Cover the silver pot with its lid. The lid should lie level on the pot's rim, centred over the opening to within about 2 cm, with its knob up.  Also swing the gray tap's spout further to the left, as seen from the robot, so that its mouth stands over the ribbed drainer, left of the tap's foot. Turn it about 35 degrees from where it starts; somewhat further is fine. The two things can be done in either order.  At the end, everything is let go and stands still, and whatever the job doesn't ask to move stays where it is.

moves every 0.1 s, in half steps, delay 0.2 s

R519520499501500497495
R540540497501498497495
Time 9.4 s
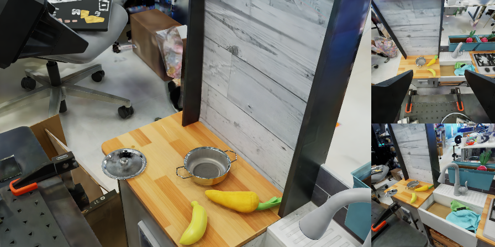C538 R470544345564564541553501415086

R569568494502498495487
R588586493503498492492
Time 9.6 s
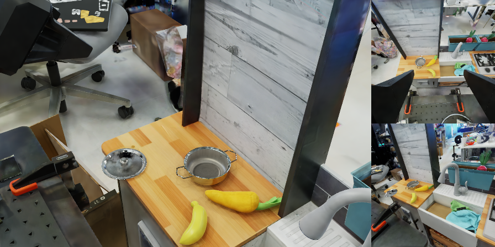C538 R473546345565564541553501415080

R596596492504498490484
R596596492504496490494
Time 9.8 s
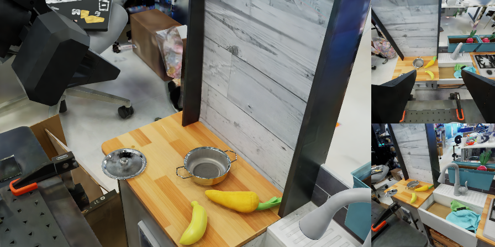C538 R480554344566562543553501416069

R598598491504496490483
R598596493505496491495
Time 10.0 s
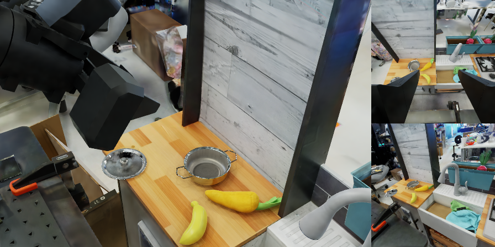C538 R490564344567559544554501416058

R598598491505498491483
R598598491504498490495
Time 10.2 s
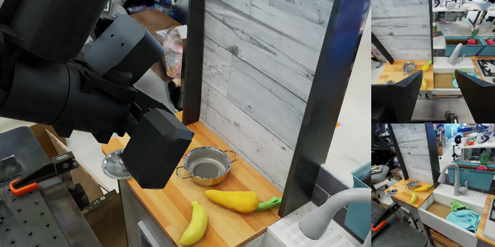C538 R499574343568557546555501417047

R598598491504498490483
R598596491503496490500
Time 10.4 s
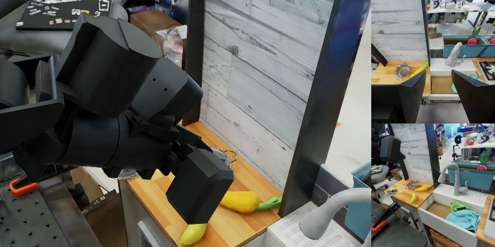C538 R506581342569555547556501417042

R597596494503496492485
R595598495503498492500
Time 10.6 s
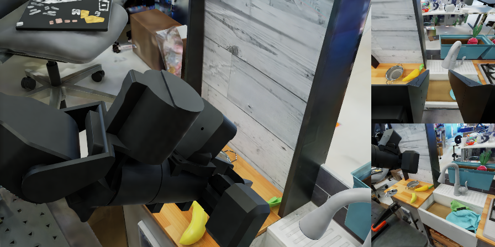C538 R518594341571551549557501418024

R580588501504498494493
R566576504
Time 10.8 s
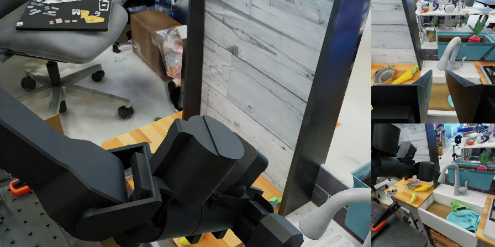C538 R526601341571549550558500418021

R546552503
R531536503
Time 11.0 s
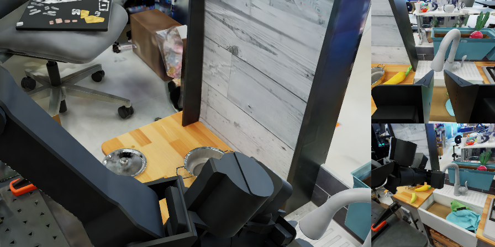C538 R536613341572547551558500419014

R515516500
R506504500
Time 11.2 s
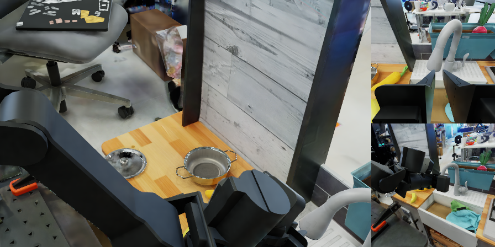C538 R539618341572547552558500419012

hold
hold
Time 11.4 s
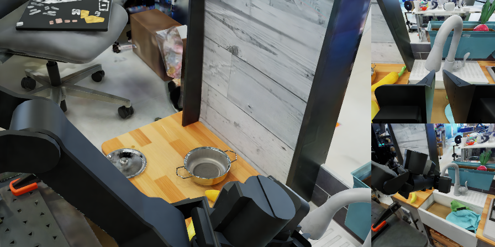C538 R541620342572546552558500419012

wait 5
R513500512
R527496526
R533496539500498500500
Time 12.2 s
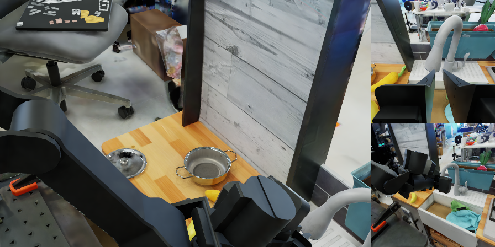C538 R541620342572546552558500419012

R531498546500496500500
R526500550500492500500
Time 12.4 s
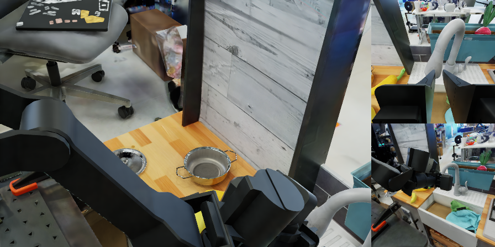C538 R544619345572546552559500419012

R523498551499490498500
R525496546499490498500
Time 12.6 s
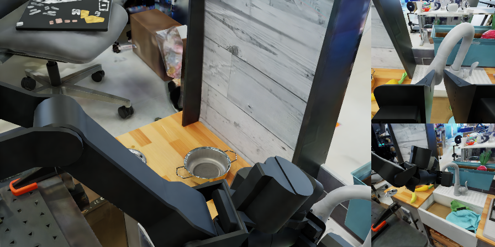C538 R547619350570546554561500421014

R530498542500492500500
R525498531
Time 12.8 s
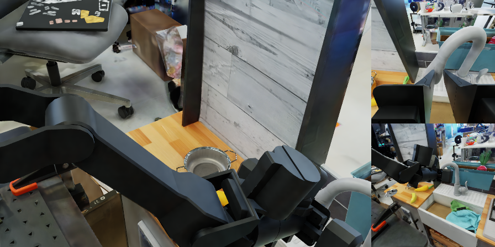C538 R549619355569546557564500423014

R519498520500496500500
R508502510
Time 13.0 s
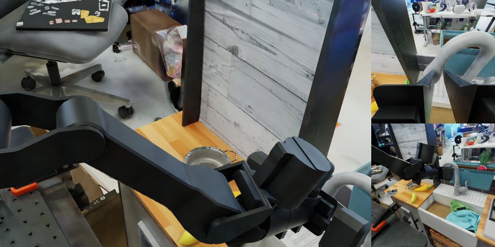C538 R552619359568546558565500424014

hold
hold
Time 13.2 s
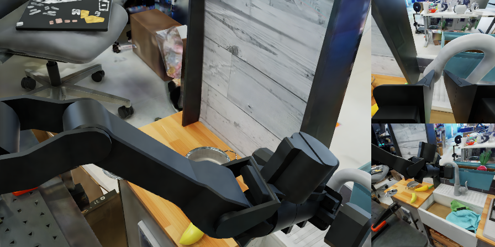C538 R554619360567546558566500425014

hold
hold
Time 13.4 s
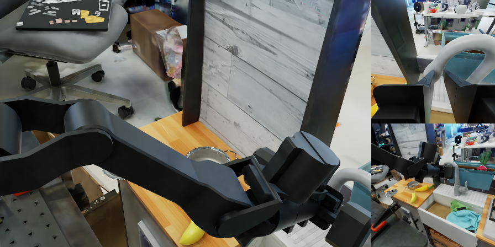C538 R554619361567546559566500425014

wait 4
R480498487499500503500
R461496477495500504500
R419500476491502510505
